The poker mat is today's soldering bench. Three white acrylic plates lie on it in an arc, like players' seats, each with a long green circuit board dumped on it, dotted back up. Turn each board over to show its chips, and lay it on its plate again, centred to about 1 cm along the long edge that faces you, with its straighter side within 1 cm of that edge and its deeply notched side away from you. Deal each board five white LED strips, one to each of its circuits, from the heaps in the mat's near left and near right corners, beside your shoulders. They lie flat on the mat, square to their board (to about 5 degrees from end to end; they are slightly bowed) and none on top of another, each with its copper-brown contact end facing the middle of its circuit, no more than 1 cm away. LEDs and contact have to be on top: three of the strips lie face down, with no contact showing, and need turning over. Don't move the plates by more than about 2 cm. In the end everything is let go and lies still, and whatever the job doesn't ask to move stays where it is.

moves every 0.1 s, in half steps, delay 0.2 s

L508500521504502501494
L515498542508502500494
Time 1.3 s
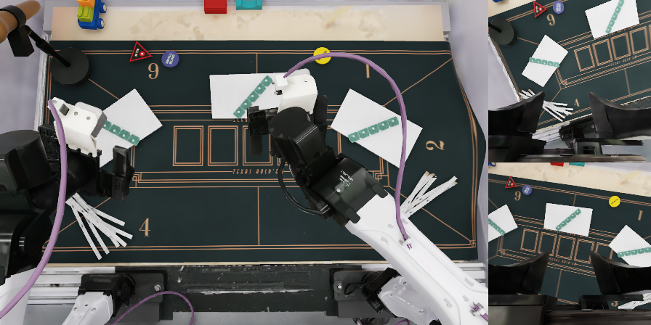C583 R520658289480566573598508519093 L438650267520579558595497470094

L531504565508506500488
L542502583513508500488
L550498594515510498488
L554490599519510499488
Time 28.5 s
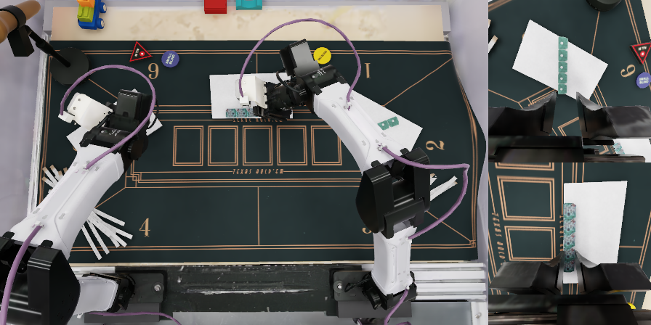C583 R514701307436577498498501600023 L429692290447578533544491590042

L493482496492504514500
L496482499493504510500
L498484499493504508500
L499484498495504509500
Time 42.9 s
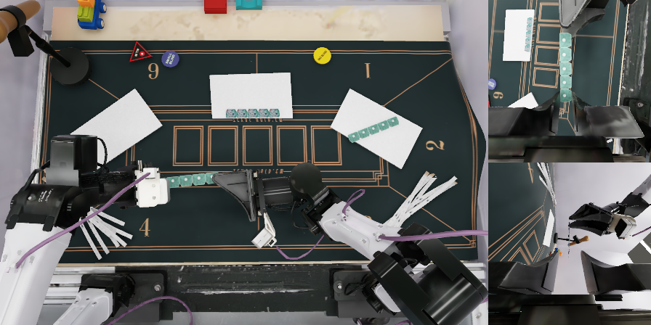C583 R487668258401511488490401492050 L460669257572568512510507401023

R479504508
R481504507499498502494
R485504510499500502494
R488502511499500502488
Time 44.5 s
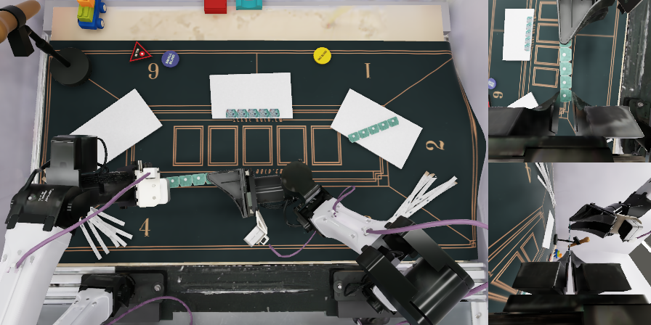C583 R483669259401510488491401493004 L460669257572568512511507401023

hold
R500500500500500500504
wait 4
L502498501500500500520
L502498501500500500520
L500498500500500500516
hold
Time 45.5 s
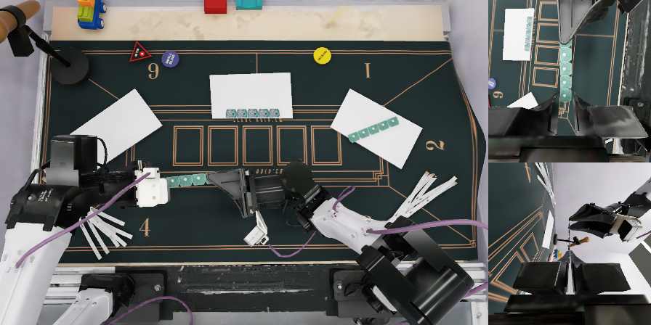C583 R483669259401510488491401493003 L460669257572568512511507401034

hold
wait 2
L493494488498500501515
L485490475493502504515
L475482470494502505511
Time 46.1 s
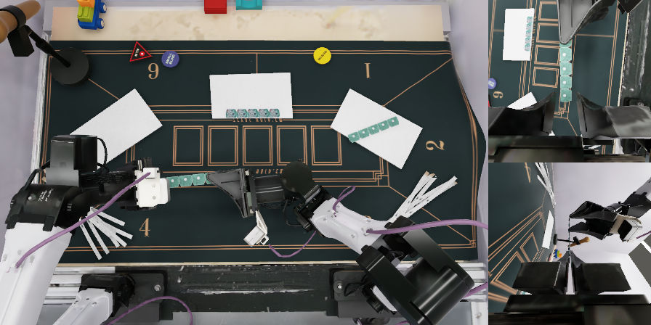C583 R483669259401510488491401493003 L460669257572568512511507401044

L471472473496502505500
L472464481
L479460487505502504500
L483464487505502504500
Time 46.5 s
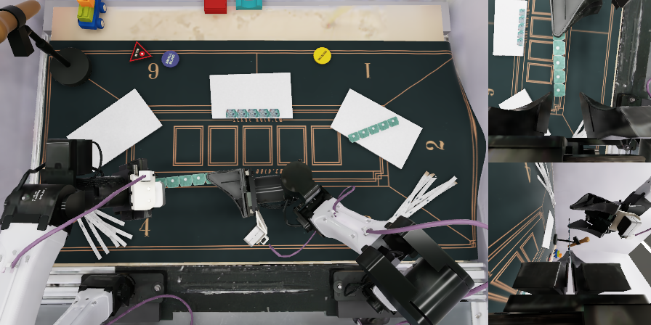C583 R483669259401510488491401493003 L457669254571570509511501401057

R500500500488502499500 L486466492505500504500
R500500500476502497500 L486466498508498502500
R500500500466502496500 L484466506510496503500
R500498500464504496500 L485466508510496503500
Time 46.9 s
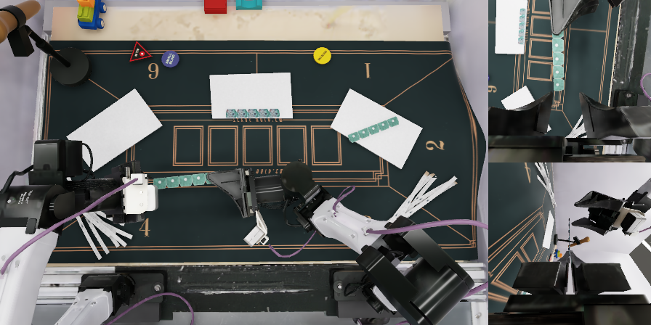C583 R483669259401510488491401495003 L454667253570571509511502401057

R500494500429506492500 L490470507510498503500
R500490500395510488500 L494474505508500502500
R500484500367512486500 L496478501506500502500
R501482498353514484500 L496478501506500502500
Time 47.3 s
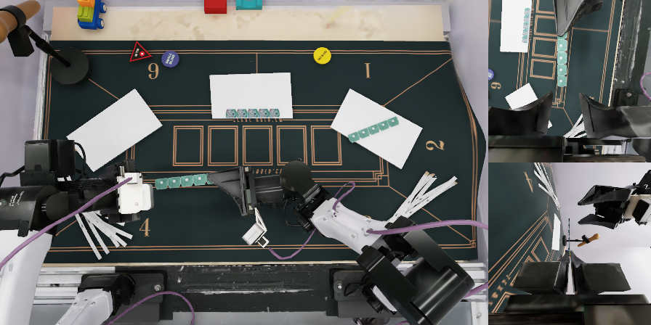C583 R484671259401511487488402513003 L453665253570571511512504401057

R502490499343514481500 L495478503508500502500
R507498498335514479500 L497478503508500500500
R508498494333514480500 L497480503506500500500
R510498495331514480500 L498488501
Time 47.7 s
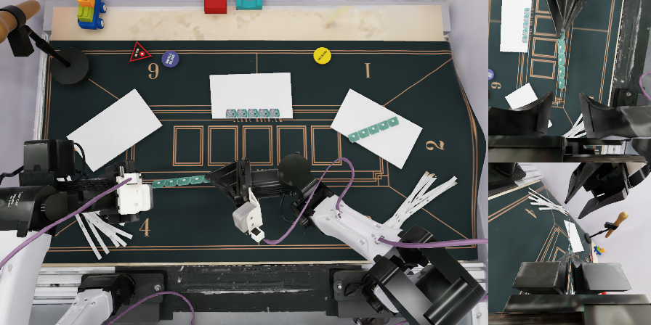C583 R482670259401509487484436575003 L453664253570571512512504401057

R510500493331512480500
R509506492331510480500
R509512492330510477500
R509512490330510477500
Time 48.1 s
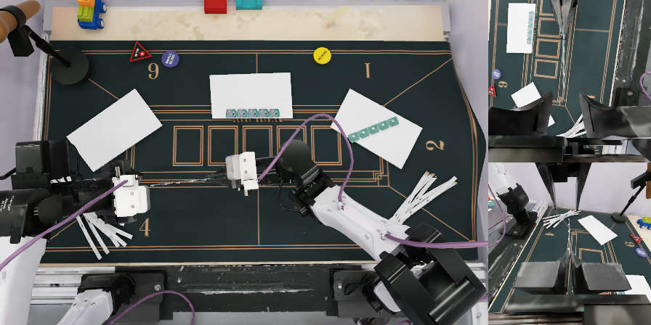C583 R482668260401508489488497599003 L452662254569571514512507401057

R507506492331510480500
R506500495333512480500
R505496497357510483500
R506490502382510489500
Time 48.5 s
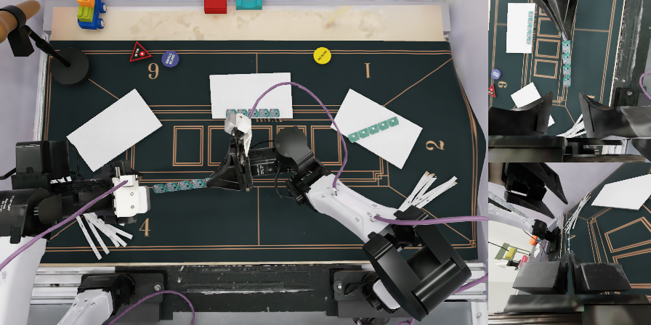C583 R482670259401510488500577563003 L452662254569571513512507401057

R505482506426506495500
R504484507460502501500
R504488507482500503500
R504492507494500505500
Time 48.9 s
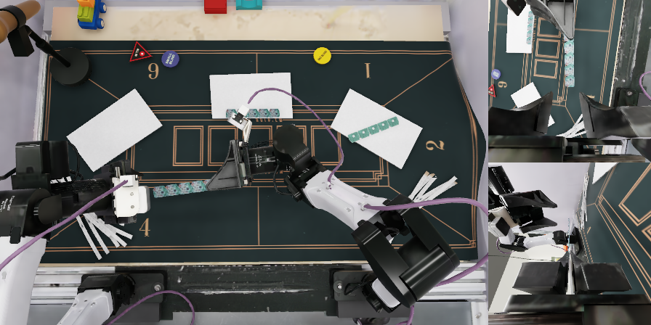C583 R482671258401511488510599511003 L452662254569571513512507401057

R506496508
R506496508
R504500507
R503500505
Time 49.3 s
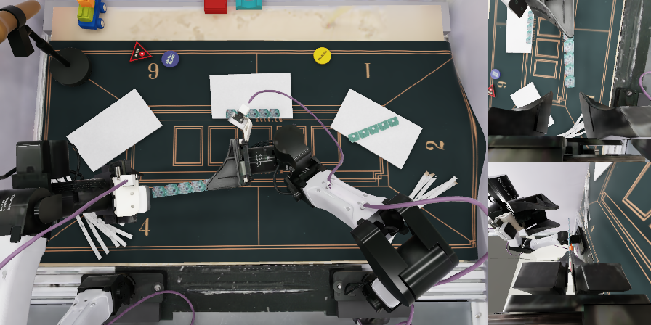C583 R483670258401510488509599505003 L452662254569571513512506401057

hold
hold
hold
hold
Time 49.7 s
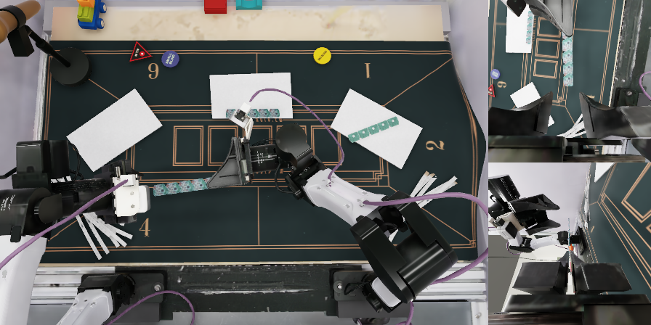C583 R483670259401509488508600506003 L452662254569571513512506401057

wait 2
L506506508502496501500
L508510515504492501500
L520522516504492501500
L528530512502492501500
L527530506501494502500
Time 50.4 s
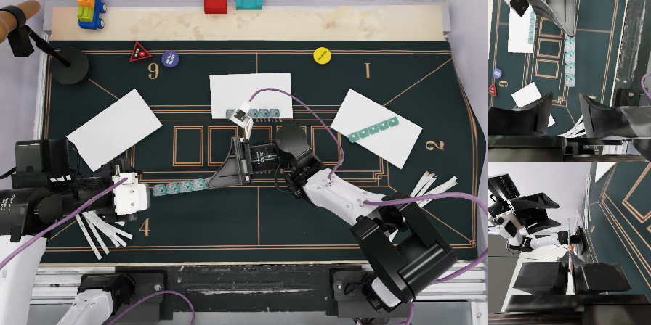C583 R483669259401509488508600506003 L452662255569570515514507401057

L524524505503494503500
L517520505505494506500
L514522502503496505500
L510522501502496507500
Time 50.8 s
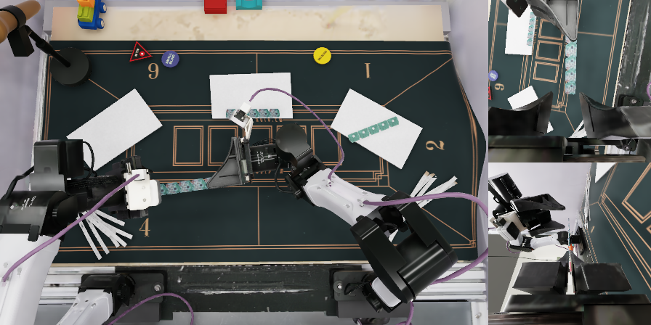C583 R483670259401509488508599506003 L456666256570569515516506401057

L506520500502496507500
L506520493500498506500
L505518489500500506500
L503516488500500506500
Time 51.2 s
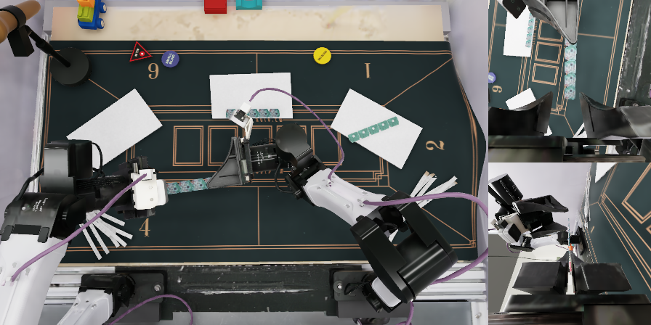C583 R483670259401509488508599507003 L458668256571569516516506401057

L501514490502500507500
L500510494502500507500
L499510496502500507500
L499510496502500507500
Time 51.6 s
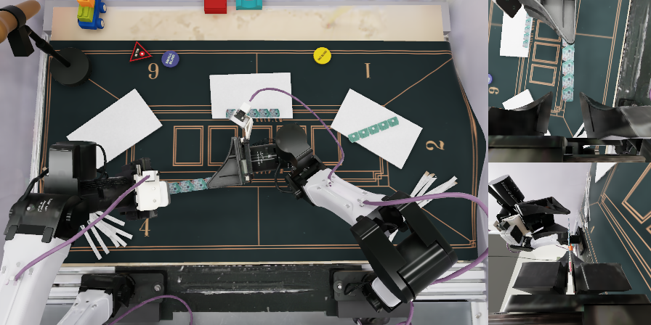C583 R483670259401509488508599507003 L459669255571569514515505401057

L499510496502500507500
L497508497502498507500
L496504499501498504494
L498502501501498502494
